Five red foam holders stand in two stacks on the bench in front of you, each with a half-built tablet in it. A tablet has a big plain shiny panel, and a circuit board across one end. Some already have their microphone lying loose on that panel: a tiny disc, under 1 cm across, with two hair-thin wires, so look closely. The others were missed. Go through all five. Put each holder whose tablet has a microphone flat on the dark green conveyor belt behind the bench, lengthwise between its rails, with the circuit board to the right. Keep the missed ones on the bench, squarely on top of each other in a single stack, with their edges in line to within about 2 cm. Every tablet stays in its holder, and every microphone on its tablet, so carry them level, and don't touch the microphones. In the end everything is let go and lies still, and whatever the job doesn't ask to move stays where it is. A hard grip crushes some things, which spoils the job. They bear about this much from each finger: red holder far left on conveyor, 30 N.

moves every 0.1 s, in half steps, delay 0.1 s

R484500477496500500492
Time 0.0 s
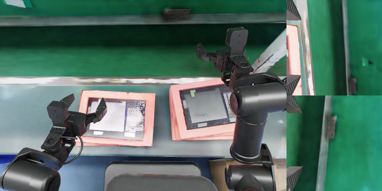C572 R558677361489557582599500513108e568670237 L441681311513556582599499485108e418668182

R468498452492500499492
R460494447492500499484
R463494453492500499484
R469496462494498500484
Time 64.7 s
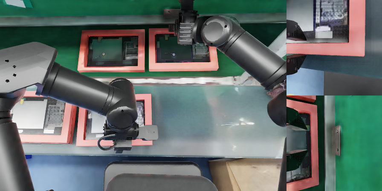C572 R530682381502582558600500498045e581617280 L463707268474597500502500400026e425591287

L500500498500500500484
L500498500500500500485
L500496500500500500492
L500496500500500500492
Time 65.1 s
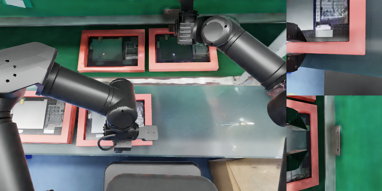C572 R530682381502582558600500498045e581617280 L463707267474597500502500400024e425591287

L500488500500500500492e490500499
L500480500e490496497
L502450502
L502420502
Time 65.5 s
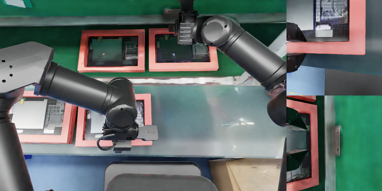C572 R530682381502582558600500498045e581617280 L463702266473596498502499400024e423588286

L503420510
L503434508
L500464504
L500488504e499478492
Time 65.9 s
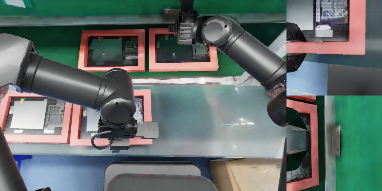C572 R530682381502582558600500498045e581617280 L463690267474597499502500400024e422580283

Le502486496
hold
hold
hold
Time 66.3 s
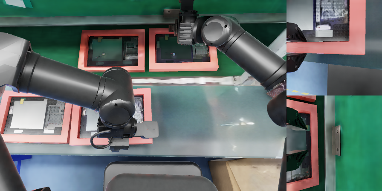C572 R530682381502582558600500498045e581617280 L463690267474597499502500400024e420579282

hold
L479498522
L457496541
L449496550
L451498548e442504480
L453498545e448494476
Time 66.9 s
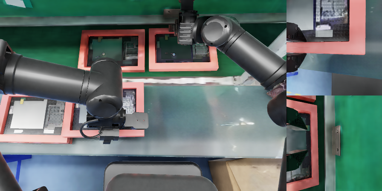C572 R530682381502582558600500498045e581617280 L453689277474597500501500400024e411582280

L449494546
L449496544
L457498539500500498490e460486471
L456498535e472464470
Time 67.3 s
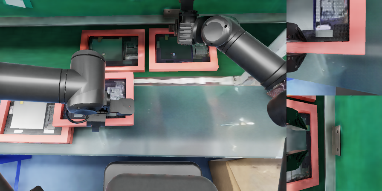C572 R530682381502582558600500498045e581617280 L444689287475597500501500400024e402581275

L445496544
L441498548
L449498542
L447498542e486472477
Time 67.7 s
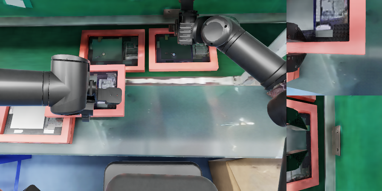C572 R530682381502582558600500498045e581617280 L434688296475597500500500400024e396576270

L445498550500500500490e488474477
L440496554
L460498533
L460498533
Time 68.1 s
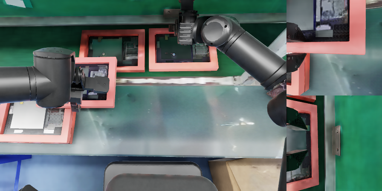C572 R530682381502582558600500498045e581617280 L424688304474597500500500400024e394573266

L453498545
L440498556
L460500533
L460498535
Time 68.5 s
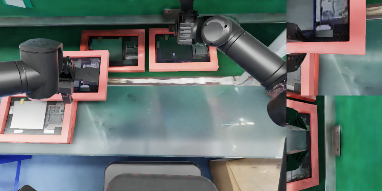C572 R530682381502582558600500498045e581617280 L416688312474597500500500400024e392573265

L453498545
L440498556
L460500535
L460504533
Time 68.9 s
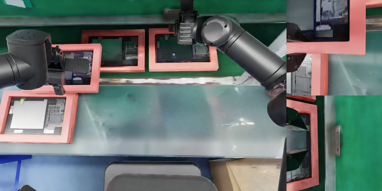C572 R530682381502582558600500498045e581617280 L407688321475597500500500400024e392574265

L453508541500502500490
L440508552
L460506531
L460510533
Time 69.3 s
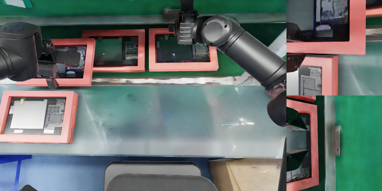C572 R530682381502582558600500498045e581617280 L399689328474597500499500400024e391577266

L455516541
L442518552
L464510535
L464510535
